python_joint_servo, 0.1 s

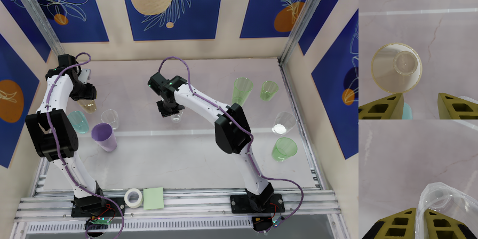R joints 44 130 118 -65 7 25, 372 27 94, 25 8 -96, 33 -95 1, 6. L joints 11 109 95 -54 3 13, 441 383 135, 37 2 -93, -1 -100 -3, 31. Camera -177 -15 948, 51 0 -86, -2 -100 -2
right.servo_j([0.769, 2.265, 2.065, -1.131, 0.126, 0.432])
right.gripper.move(0.006)
left.servo_j([0.198, 1.906, 1.649, -0.934, 0.055, 0.221])
left.gripper.move(0.031)

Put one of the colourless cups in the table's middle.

right.gripper.move(0.000)
left.servo_j([0.198, 1.907, 1.651, -0.934, 0.054, 0.222])
left.gripper.move(0.030)
